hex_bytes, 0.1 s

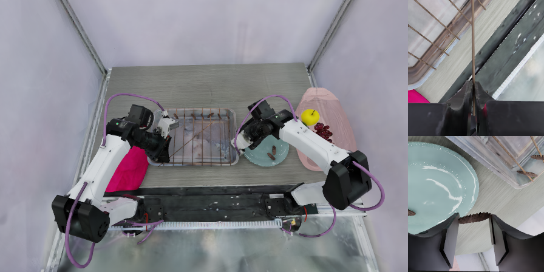R 186 818 456, -28 92 28, -62 -39 68, 42. L -147 768 318, 59 81 9, 63 -39 -67, 2. Camera 941, -1 88 47, 100 1 0

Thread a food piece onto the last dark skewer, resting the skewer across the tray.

83987B84C72D8397EF897800800800800800800FFF
